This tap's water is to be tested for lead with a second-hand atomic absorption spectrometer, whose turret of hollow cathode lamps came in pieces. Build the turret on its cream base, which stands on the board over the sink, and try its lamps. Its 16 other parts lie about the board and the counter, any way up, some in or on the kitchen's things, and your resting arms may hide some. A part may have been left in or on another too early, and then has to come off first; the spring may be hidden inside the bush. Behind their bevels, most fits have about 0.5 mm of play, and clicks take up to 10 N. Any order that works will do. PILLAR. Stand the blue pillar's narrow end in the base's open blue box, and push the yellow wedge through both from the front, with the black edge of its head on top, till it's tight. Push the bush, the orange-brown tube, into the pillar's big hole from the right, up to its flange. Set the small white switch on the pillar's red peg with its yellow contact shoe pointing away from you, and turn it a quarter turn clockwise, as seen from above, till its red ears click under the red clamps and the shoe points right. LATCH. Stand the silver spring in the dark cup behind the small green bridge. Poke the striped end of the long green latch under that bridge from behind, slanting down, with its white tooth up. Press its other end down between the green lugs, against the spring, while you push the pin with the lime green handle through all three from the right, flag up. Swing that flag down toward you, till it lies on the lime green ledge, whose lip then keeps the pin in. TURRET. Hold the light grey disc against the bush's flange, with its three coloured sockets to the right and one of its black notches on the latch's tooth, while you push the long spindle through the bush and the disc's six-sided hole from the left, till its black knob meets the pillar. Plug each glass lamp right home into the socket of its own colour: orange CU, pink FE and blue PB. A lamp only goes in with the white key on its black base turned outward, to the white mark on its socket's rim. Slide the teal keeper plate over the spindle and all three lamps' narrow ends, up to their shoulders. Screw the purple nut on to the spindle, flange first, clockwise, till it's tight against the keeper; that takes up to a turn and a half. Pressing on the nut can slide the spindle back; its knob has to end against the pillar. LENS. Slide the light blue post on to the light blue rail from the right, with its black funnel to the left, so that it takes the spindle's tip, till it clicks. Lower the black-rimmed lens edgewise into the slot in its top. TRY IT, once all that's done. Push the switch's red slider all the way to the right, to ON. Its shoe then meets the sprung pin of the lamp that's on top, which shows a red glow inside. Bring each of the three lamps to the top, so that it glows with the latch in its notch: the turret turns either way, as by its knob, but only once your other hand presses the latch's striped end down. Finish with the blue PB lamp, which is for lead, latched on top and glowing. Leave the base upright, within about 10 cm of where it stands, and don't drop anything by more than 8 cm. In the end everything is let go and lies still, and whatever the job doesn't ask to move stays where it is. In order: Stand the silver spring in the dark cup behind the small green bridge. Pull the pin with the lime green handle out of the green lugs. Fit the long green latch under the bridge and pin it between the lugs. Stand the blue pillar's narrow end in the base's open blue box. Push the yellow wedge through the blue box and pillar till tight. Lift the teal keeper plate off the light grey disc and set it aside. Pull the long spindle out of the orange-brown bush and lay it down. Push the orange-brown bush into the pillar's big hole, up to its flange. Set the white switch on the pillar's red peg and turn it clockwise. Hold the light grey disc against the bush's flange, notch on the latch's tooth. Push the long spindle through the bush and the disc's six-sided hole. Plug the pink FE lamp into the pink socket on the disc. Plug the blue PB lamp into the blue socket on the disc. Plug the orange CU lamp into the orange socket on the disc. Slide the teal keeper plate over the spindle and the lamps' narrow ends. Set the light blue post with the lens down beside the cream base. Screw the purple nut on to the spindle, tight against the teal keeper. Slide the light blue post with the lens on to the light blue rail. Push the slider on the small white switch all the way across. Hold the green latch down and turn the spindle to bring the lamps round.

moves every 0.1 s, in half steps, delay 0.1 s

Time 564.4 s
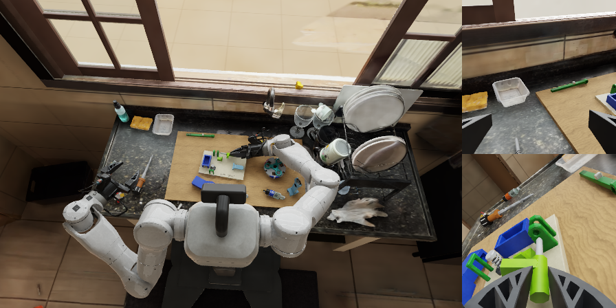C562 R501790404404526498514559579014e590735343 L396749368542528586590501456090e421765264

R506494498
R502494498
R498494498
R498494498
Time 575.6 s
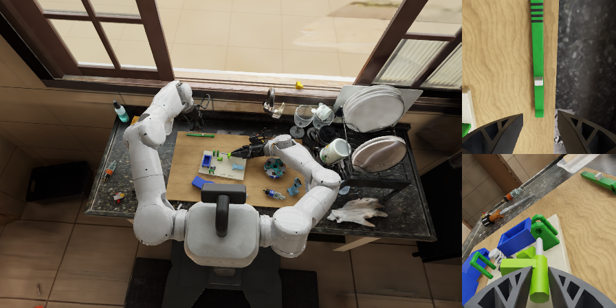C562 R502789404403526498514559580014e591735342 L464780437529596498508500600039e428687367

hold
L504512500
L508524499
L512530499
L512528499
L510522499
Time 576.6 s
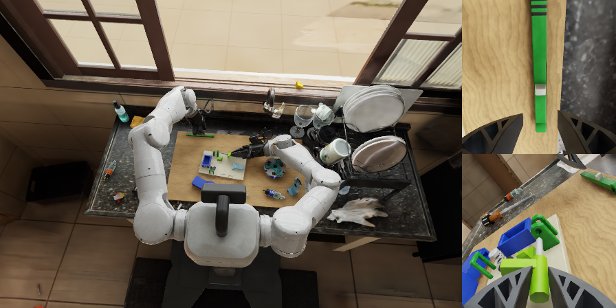C562 R502789404403526498514559580014e591735342 L467789436528596498508500600039e431692368

L510516501e518504503
L510514499e518502503
L504514502
L504506502
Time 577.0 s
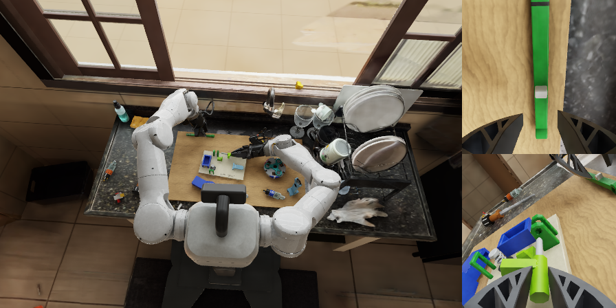C562 R502789404403526498514559580014e591735342 L469792436528596498508500600039e433693369

L504508500
L504508502
L504512500
L504510500
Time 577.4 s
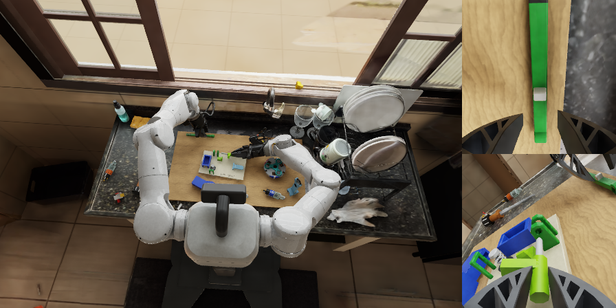C562 R502789404403526498514559580014e591735342 L469794436528596498508500600039e434694369

L504508500
L506506502e514500501
L504506502e514498501
L500506502
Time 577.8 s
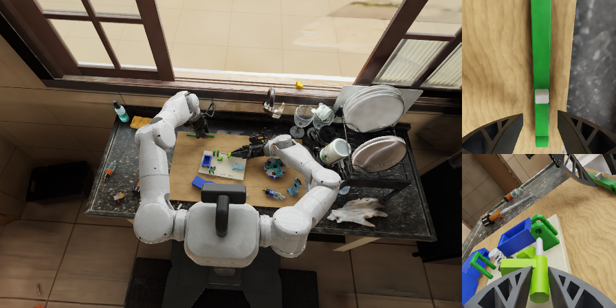C562 R502789404403526498514559580014e591735342 L470796435529596497508501600039e435695369

L502502504
L504504504
L504506502
L504508502
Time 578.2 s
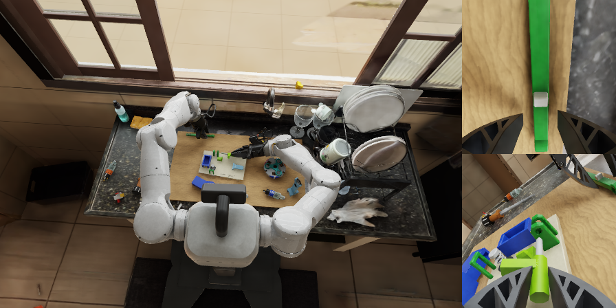C562 R502789404403526498514559580014e591735342 L470797436528596498508500600039e436695370

L504506502
L504506502
L504506502
L504506502e514500501
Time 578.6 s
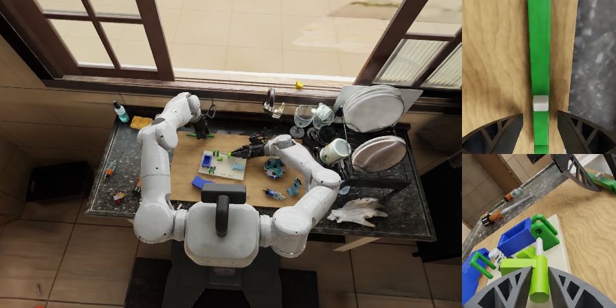C562 R502789404403526498514559580014e591735342 L470798436528596498508500600039e437696370

L504502502500498498462e512496501
L498500502500498500462
L500498502500500500476
L500498502500500500490
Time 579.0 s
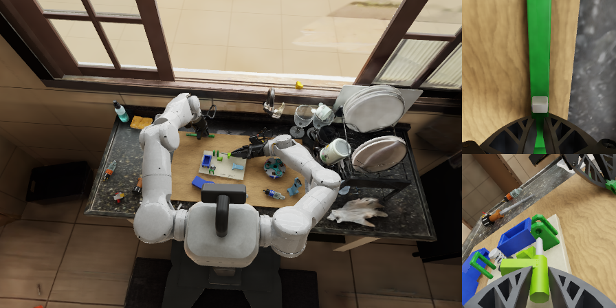C562 R502789404403526498514559580014e591735342 L471799436529596497507500600012e438696370

L502498502500500500489
L500500500500500500489
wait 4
L500488500
L500476500
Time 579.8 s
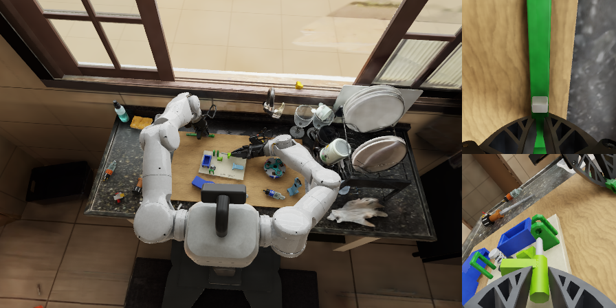C562 R502789404403526498514559580014e591735342 L471798436529596497508500600012e438696370

L500468502
L498466502
L498466502
L498466504
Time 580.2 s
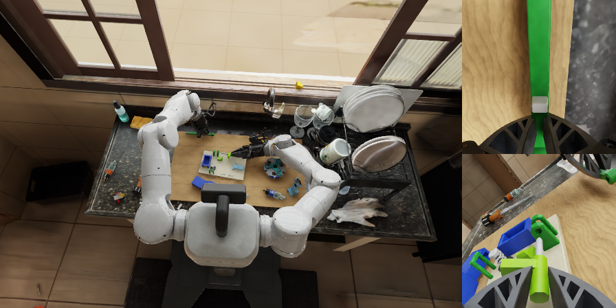C562 R502789404403526498514559580014e591735342 L471793436528596497508501600012e438692369

L502474498504482502490
L505482492508466501490
L509482483508464499490
L511478483508464499490e488438477
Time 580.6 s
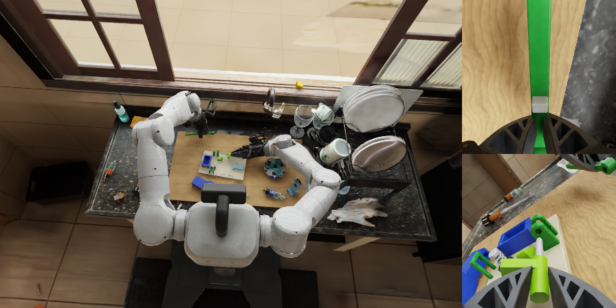C562 R502789404403526498514559580014e591735342 L471790435527596505492497600012e436684367

L513478479508462499490e488442475
L510478477510464499490
L509484485506480498490
L509484485504482498490
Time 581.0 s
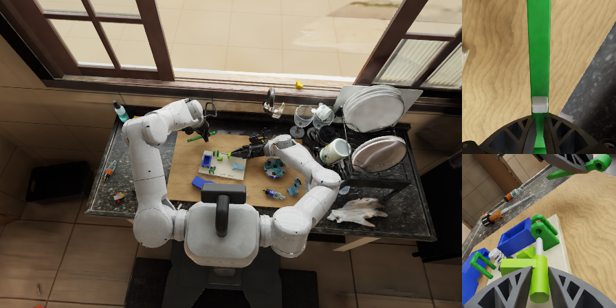C562 R502789404403526498514559580014e591735342 L473788431525595517466492594012e432674362

L511482485508472497490
L513482481506478496490
L511482483506478496490
L511482483508472495490
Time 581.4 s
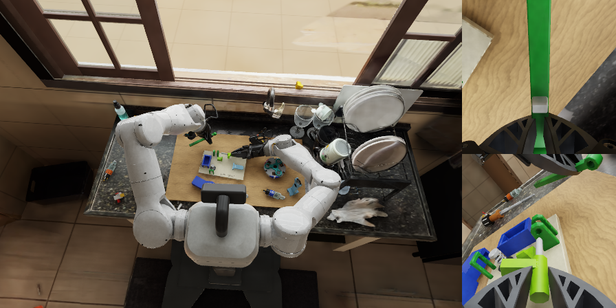C562 R502789404403526498514559580014e591735342 L475785428523594525451489586012e430670360

L515484481506478496490
L513484481506478494490
L511482481508474493490
L513484481508478493490
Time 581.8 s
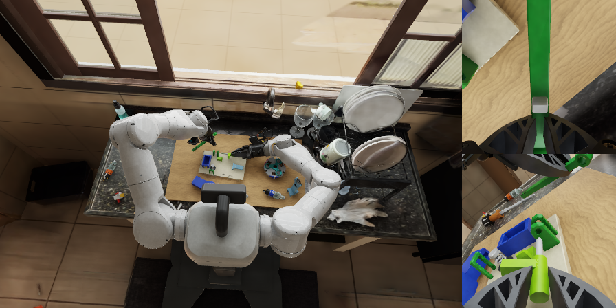C562 R502789404403526498514559580014e591735342 L477783424520592534435487575012e427667357

L515482481508478493490
L513482479509474491490
L513484481507480491490
L511486483505480492490
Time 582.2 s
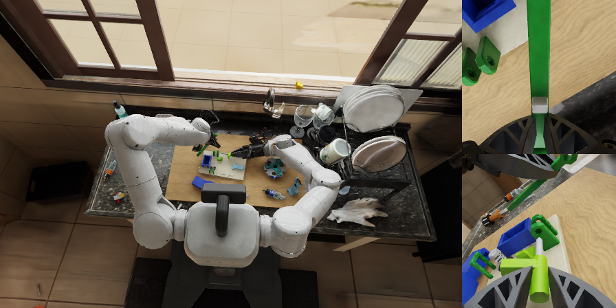C562 R502789404403526498514559580014e591735342 L479780420518589542422486561012e425665355

L511486487507478491490
L511486483507480491490
L507490487506488496490e486504499
L507490491506488496490e486506499
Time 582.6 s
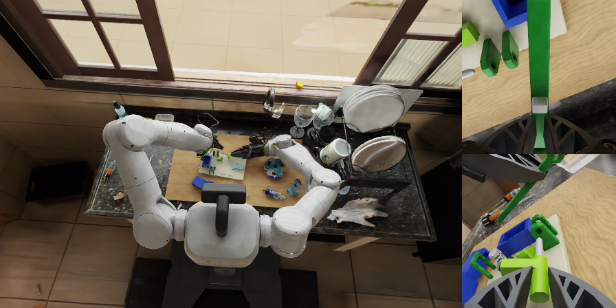C562 R502789404403526498514559580014e591735342 L480778417515586549413488548012e424664354

L509492489505484492490
L509494485505484492490
L507494487505486492490
L507498491502492496490
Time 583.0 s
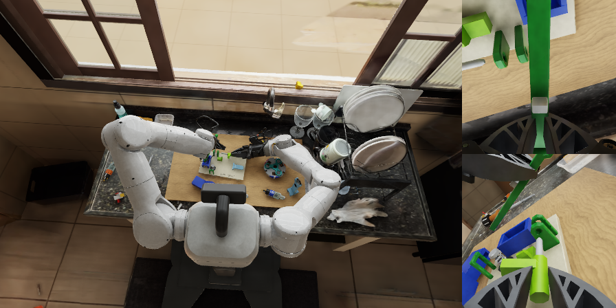C562 R502789404403526498514559580014e591735342 L481776416514583555408490538012e422665354

L505498492502490496490
L506494494505486492490
L507496489505488492490
L505498492506488494490
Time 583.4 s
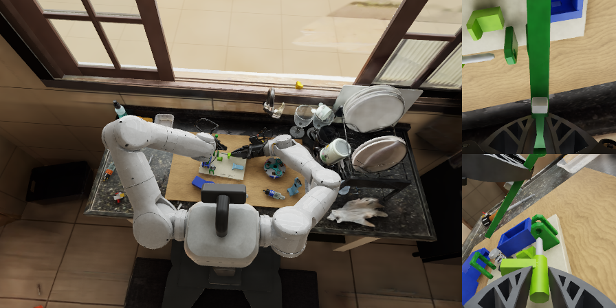C562 R502789404403526498514559580014e591735342 L482775415512580558405494529012e422665354

L506498494504490494490
L505502492502494496490
L503502492
L503504492500498498490
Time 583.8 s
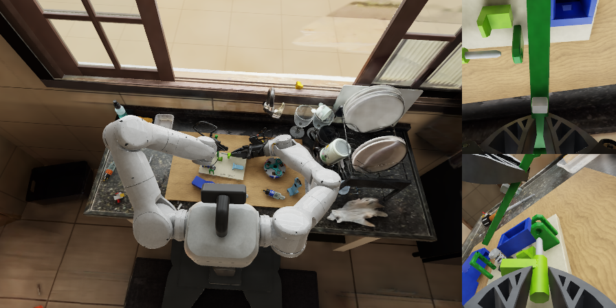C562 R502789404403526498514559580014e591735342 L482775413511578561403496523012e422666355

L504504494502496498490
L502504494
L503506492502498498490
L502504494
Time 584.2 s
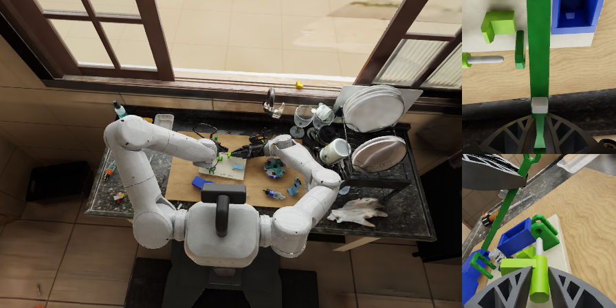C562 R502789404403526498514559580014e591735342 L482776412511577562402497520012e422667356

L501506492500498498490
L502504494502496498490
L502504494
L504502494
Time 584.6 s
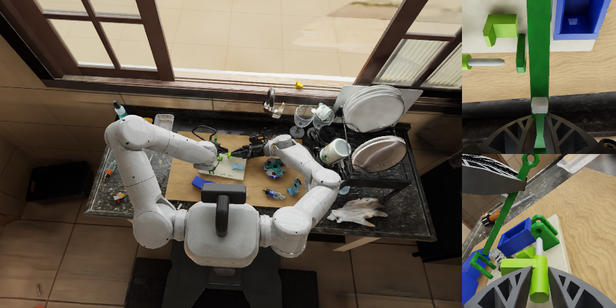C562 R502789404403526498514559580014e591735342 L482777411510577563402499517012e423668356

hold
hold
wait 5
L504504494502500498490
L507506485504500496490
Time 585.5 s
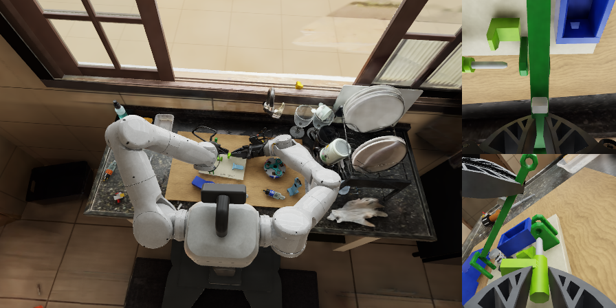C562 R502789404403526498514559580014e591735342 L482777411510576564402499517012e423668357

L502512478
L498514478
L497510488
L497510484
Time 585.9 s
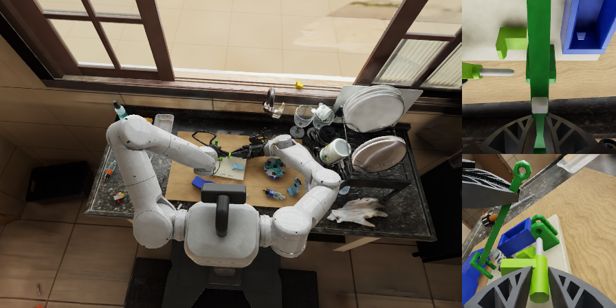C562 R502789404403526498514559580014e591735342 L483778408512575566401501517012e423669357

L496514478
L496516476
L497512480
L497508486
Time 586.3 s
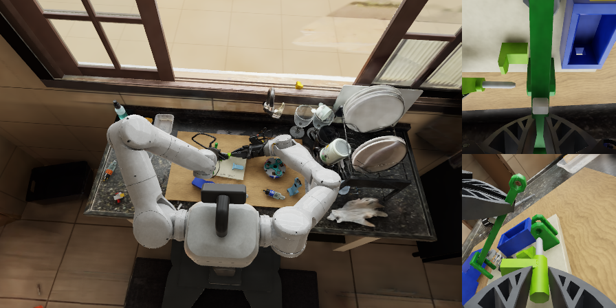C562 R502789404403526498514559580014e591735342 L482780405512575565401500517012e424669358

L497508486
L497506490
L499506490
L499506492
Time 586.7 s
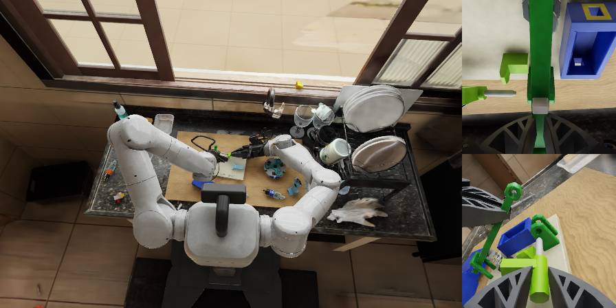C562 R502789404403526498514559580014e591735342 L482781403512575565401500517012e424669358

L499506490
L499506490
L499506490
L499506492
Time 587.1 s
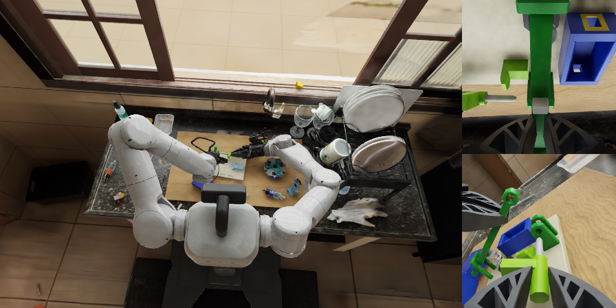C562 R502789404403526498514559580014e591735342 L482781401511575565401500517012e424670358

L500506496496500502490
L500508498490500503490
L500508502490500501490
L500508504490500501490
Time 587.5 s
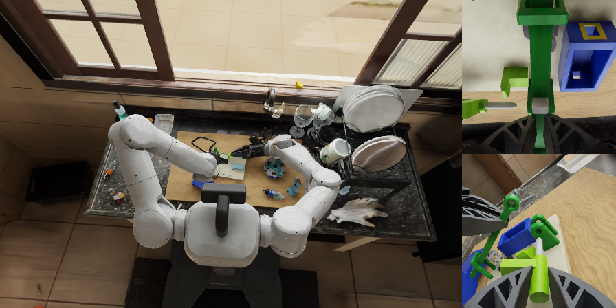C562 R502789404403526498514559580014e591735342 L482783400510578562402499517012e424670358

L500508504490500501490
L500506504490500501490
L500508504490500501490
L498506504492498501490
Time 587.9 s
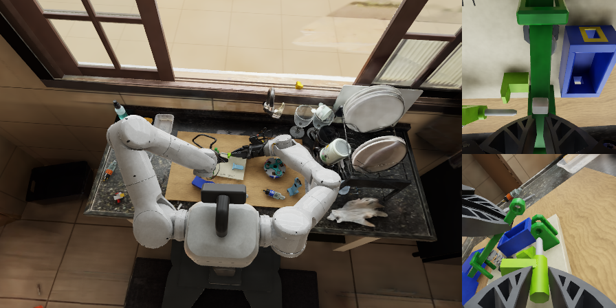C562 R502789404403526498514559580014e591735342 L482784401510582556402499518012e423670358

hold
hold
hold
hold
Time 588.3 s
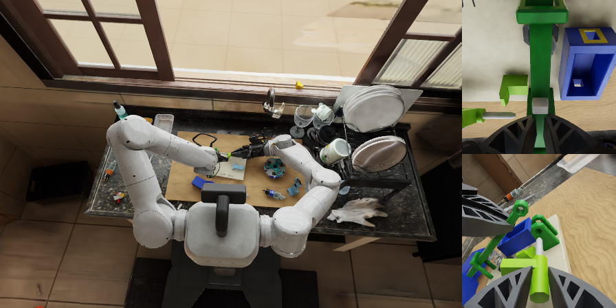C562 R502789404403526498514559580014e591735342 L482785401509584554402500517012e422670358

L500506502492500501490
L500510502486500501490
L500506502492498499490
L500506502492498499490
L500508500490500501490
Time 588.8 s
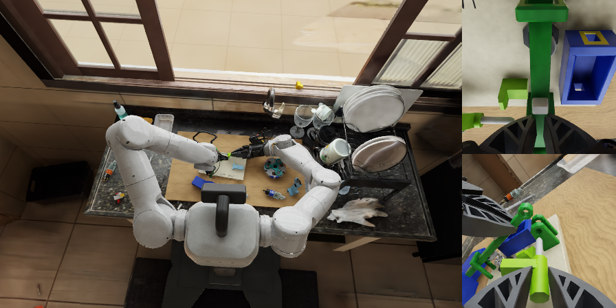C562 R502789404403526498514559580014e591735342 L482786401509587548401501517012e422671358

L502506500490500501490
L502506500490500501490
L502508500490500501490
L502508500490500501490
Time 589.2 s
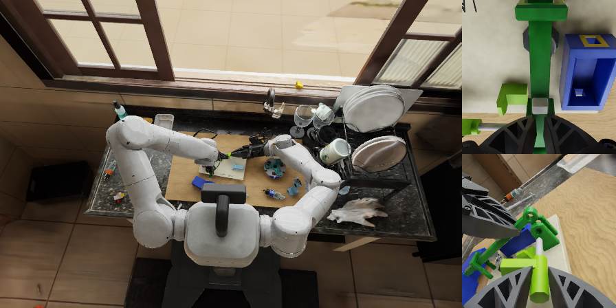C562 R502789404403526498514559580014e591735342 L482787401508591542401501517012e421672358

L502508500490500501490
L502506498492500501490
L502506498492500503490
L502508498492500503490
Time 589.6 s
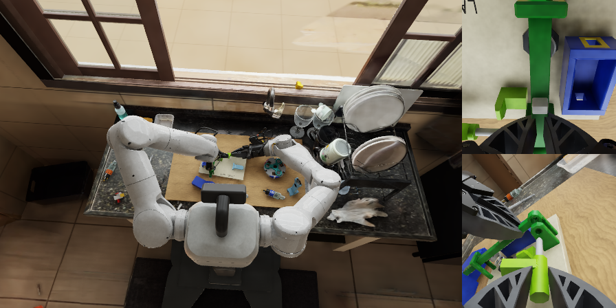C562 R502789404403526498514559580014e591735342 L482789402507593536401501517012e422672359

L502508498492500501490
L502510496492500501490
L502510496490500501490
L502510494490500503490
